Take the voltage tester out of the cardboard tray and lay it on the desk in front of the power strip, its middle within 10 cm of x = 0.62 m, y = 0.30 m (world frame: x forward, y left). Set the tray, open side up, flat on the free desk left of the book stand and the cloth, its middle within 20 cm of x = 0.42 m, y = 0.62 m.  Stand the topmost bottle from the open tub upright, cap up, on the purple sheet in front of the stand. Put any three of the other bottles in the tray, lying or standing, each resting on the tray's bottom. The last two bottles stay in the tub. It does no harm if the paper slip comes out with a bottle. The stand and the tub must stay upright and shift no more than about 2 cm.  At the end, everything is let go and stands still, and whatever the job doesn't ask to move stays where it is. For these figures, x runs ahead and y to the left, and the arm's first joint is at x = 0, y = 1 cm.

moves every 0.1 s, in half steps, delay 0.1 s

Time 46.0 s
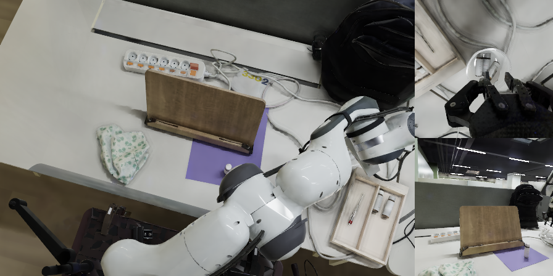C574 R628809332491599513444484582040e534707267

R504498501
R506496500
R504498501
R504498501
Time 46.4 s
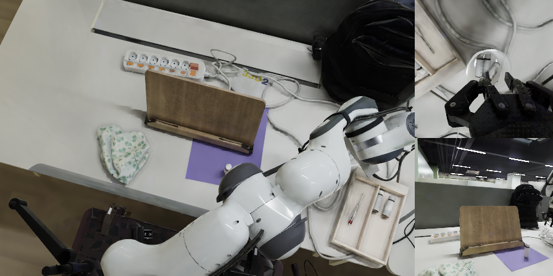C574 R628809332491599513444484582040e534707267

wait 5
R498522507500494500500
R491542513500488500500
R491556513500486500500
R493564514500486500500
R501562510500490500500
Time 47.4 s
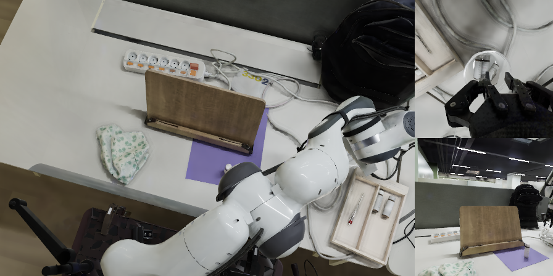C574 R626812333490599512442485580040e534708268

R506556509502492499500
R510546508501494498500
R510540508503494497500
R510534508503494497500
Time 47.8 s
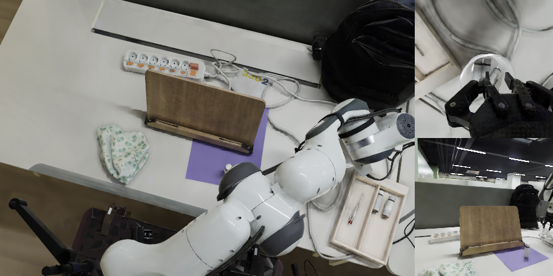C574 R625819333490599511441485579040e534712269

R510530508504494499500
R508530508
R510530508
R508526506
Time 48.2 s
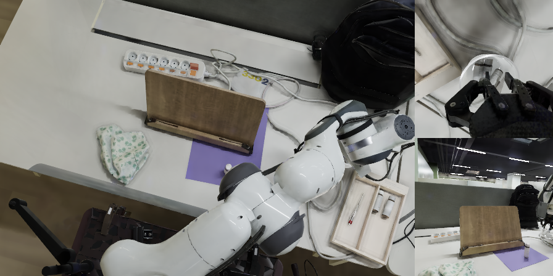C574 R626822333490599511441485579040e535714269

R508522506
R509516502
R508514498
R506512492
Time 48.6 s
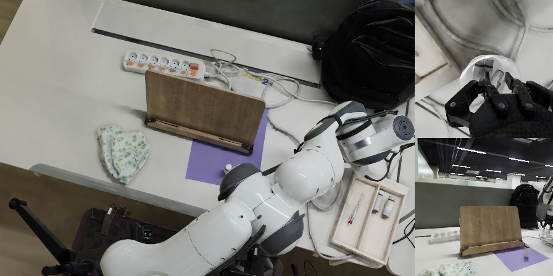C574 R626823333490599511441485579040e535715269

R505512488
R504512484
R499512482
R497512480
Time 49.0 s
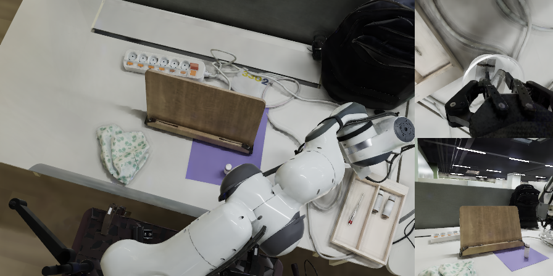C574 R627823332491599511440486579040e535715269

R492510479
R492506484
R492502486
R491500490
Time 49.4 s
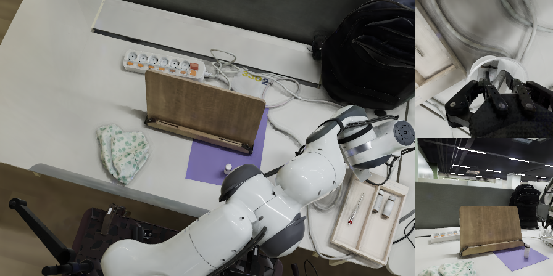C574 R627825331491599511440486579040e536715268

R492500492
R492500492
R492500492
R492500494
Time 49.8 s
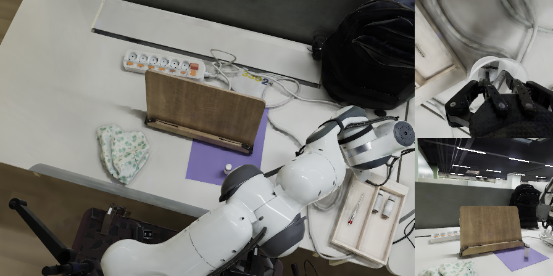C574 R627825330491599511440485579040e536715268

R493498496
R494498500
hold
hold
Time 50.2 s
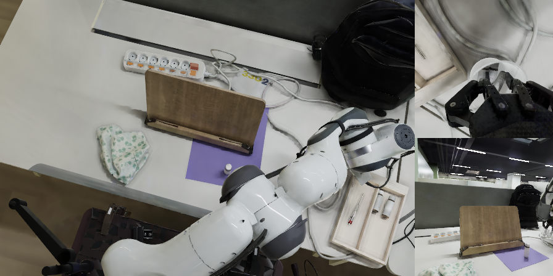C574 R626825329490599512439484578040e536713267

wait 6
R504500507500504500500
R506500513500508500500
R509500518500512500500
R511500524500516500500
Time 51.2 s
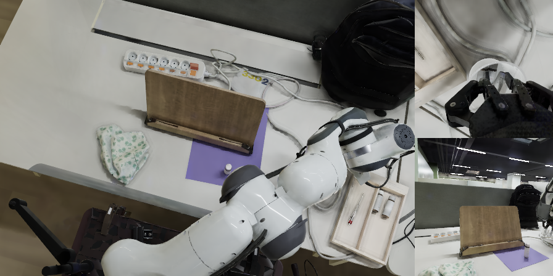C574 R626825329490599513439484578040e536713267

R512500530501522502500
R515504531501526502500
R515508527502546506500
R516514521500562508500
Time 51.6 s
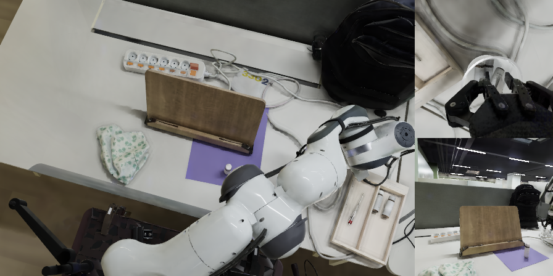C574 R626823332490598515447482583040e536713268

R518516512499576511500
R519518507498582509500
R520516505498584507500
R516518504500584506500
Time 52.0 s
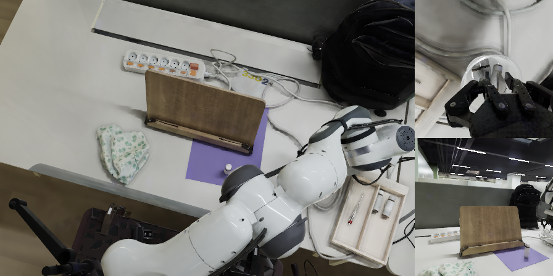C574 R628823334491598520480479596040e536714268

R508518500497562505500
R503514497497538503500
R501510496496520501500
R501506496496512501500
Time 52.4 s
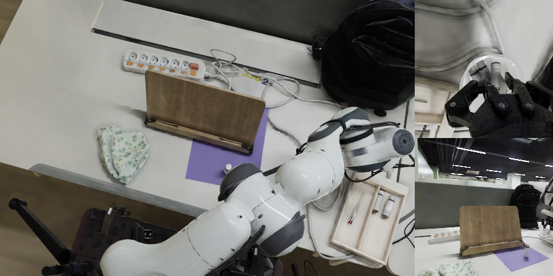C574 R629824335494597523507478597040e535714269

R501506496496508499500
R500506494496506499500
R499506496496504499500
R499504498
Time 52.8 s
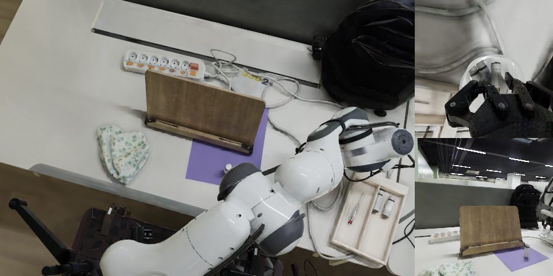C574 R629825334495597522510479597040e535714269

hold
hold
hold
hold
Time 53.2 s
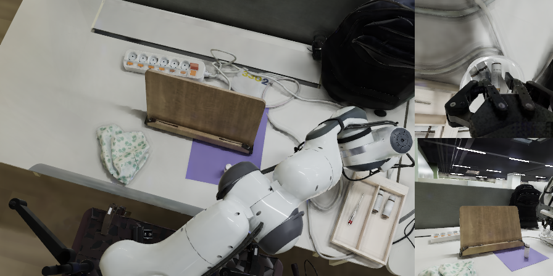C574 R629825334495598521511480597040e534714270

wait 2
R500502500501500502460
R500502500501500502460
R500502500501500502462
R500502500500500500472
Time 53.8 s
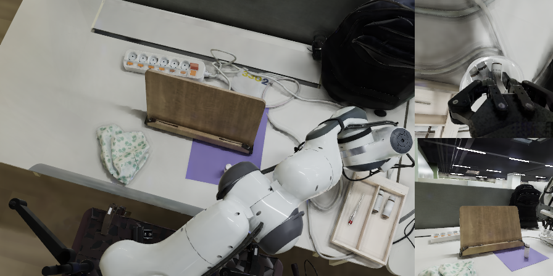C574 R629825334495598521511480597025e534714270

R500502500500500500477
R500502500500500500477
R500502500500500500477
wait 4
R498496499
R495492497
R491484496
R488476493
R485464491
R485450491
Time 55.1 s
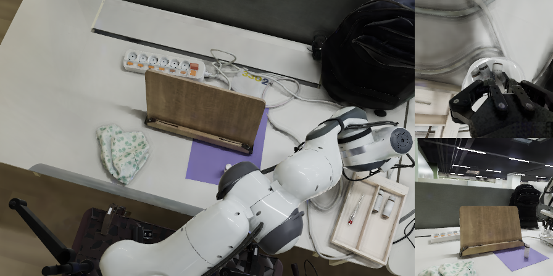C574 R629825334495598521511480597023e534713270

R483434492
R483422492
R481410493
R481402493
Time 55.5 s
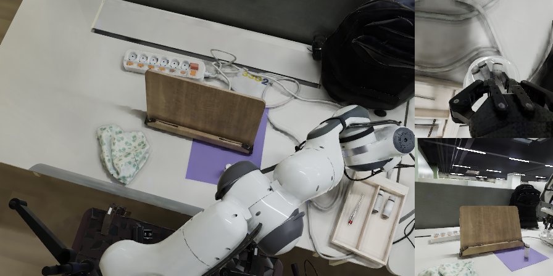C574 R629819334496598522512479597023e533709269

R479398491
R477396492
R477422490
R478446489
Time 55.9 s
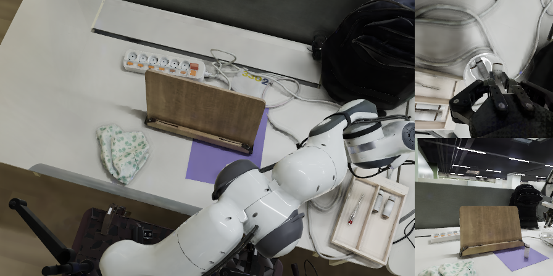C574 R629807334496597523511478597023e531702268

R478470489
R480484489
R483486490
R485484491
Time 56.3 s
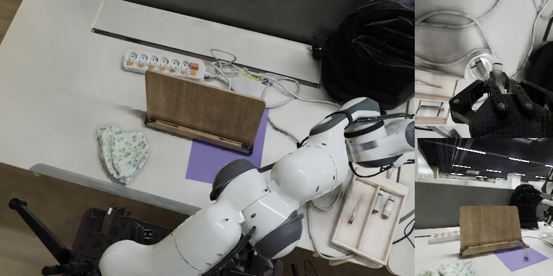C574 R628804333495597523512478597023e530699268

R488480495
R491482496
R493488496
R497496497
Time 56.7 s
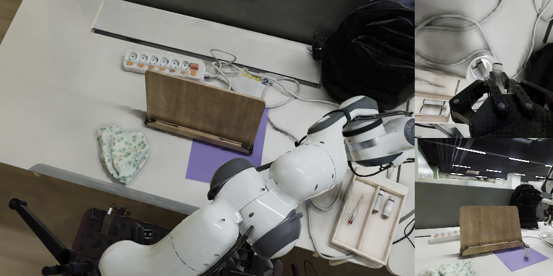C574 R627802333496598521511480597023e529697268

R499504498
R502506499
R502506501
R505504503
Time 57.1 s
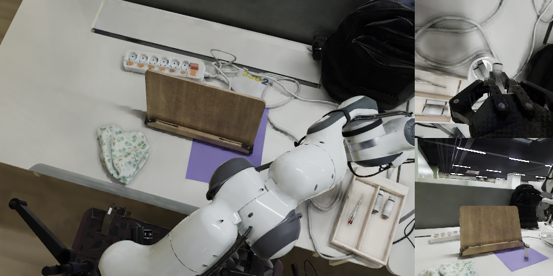C574 R626802332495598521511480597023e529696268

R505502503
R505502505
R505502505
R505502503
R505502505
R526494456500494500490
R546486407500488500490
R551492358499474502490
R547496328499460504490
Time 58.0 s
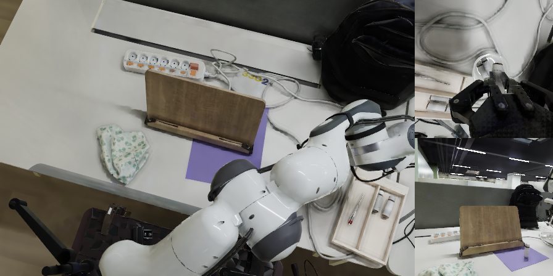C574 R629802326495598519509481598023e530696266

R535500319498452507490
R524504326497446505490
R518504334497444505490
R515506339499442504490
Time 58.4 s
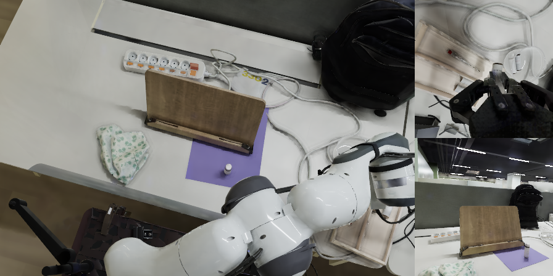C574 R636803297489598514489484598023e535695256

R515508339500442506490
R516510336500442506490
R521512337499444504490
R528516339499444504490
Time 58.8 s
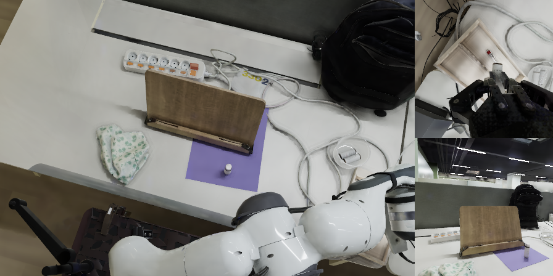C574 R639805271484598508464486592023e539696247

R525540377499454502490
R521564414499464502490
R514580461501476502490
R510586491502484499490
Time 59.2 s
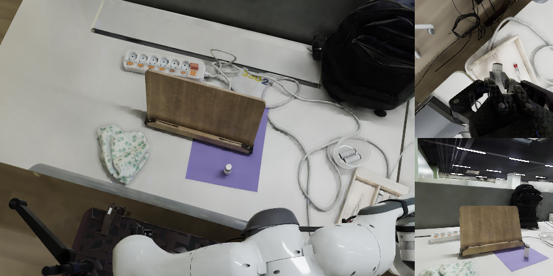C574 R641809250480598503447487584023e542698240

R514568505501490498490
R519550507503492497490
R519530509503494495490
R522518511505494495490
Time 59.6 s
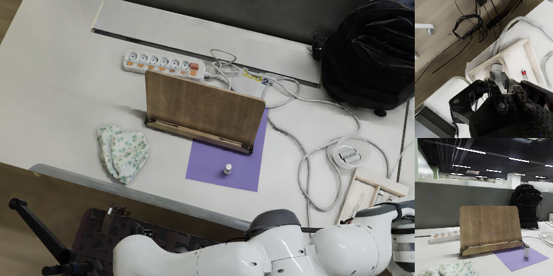C574 R639819249478598501445486582023e544704240

R519512509505494495490
R519508509505494495490
R517508510505494495514
R517508510505494497514
